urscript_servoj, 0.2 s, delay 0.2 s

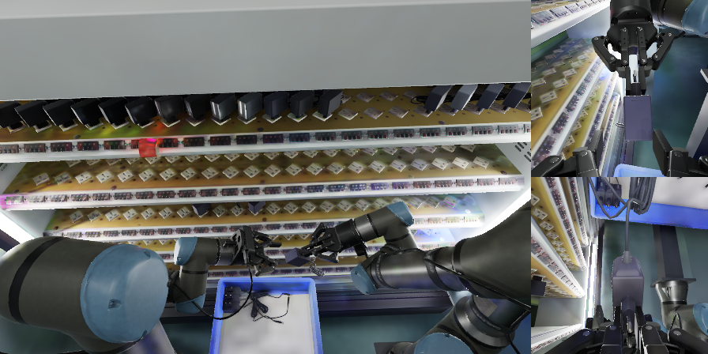R joints -61 -100 -146 12 145 131, 310 -115 154, -12 86 -49, -99 -14 0, 14. L joints -100 -101 -149 15 34 54, 311 -30 144, 15 -88 -44, -99 -15 -5, 54. Camera -81 10 948, 67 0 -74, -3 -100 -2
servoj([-1.0575, -1.7494, -2.5481, 0.2114, 2.5278, 2.2858]) # right
rq_move(214) # right
servoj([-1.7479, -1.7676, -2.6079, 0.2585, 0.5954, 0.9469]) # left
rq_move(98) # left

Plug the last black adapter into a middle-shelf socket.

rq_move(254) # right
servoj([-1.7563, -1.7526, -2.6175, 0.2347, 0.5828, 0.9133]) # left
